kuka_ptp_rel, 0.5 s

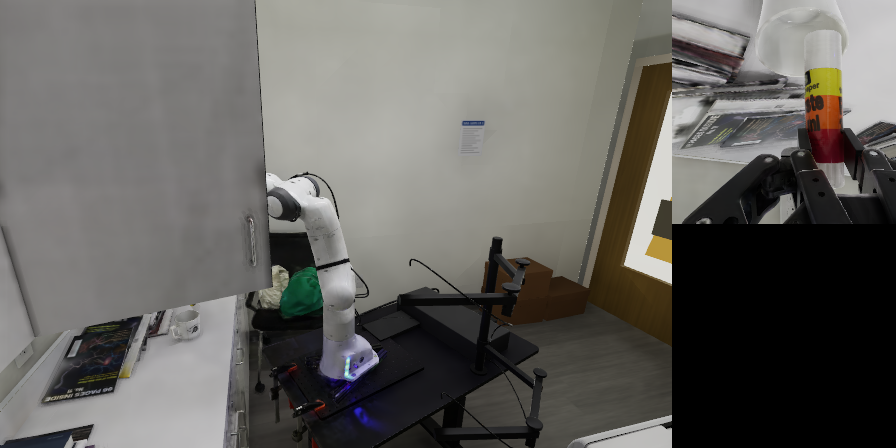R joints -33 15 -29 -119 66 125 -117, 413 -472 198, 67 14 -73, -19 98 2, 29. Camera 563 863 857, -51 -81 -29, -84 54 0

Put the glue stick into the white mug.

PTP_REL {A1 -0.12, A2 0.09, A3 0.07, A4 -0.06, A5 0.39, A6 -0.10, A7 -0.31}
GRIP(0.0)
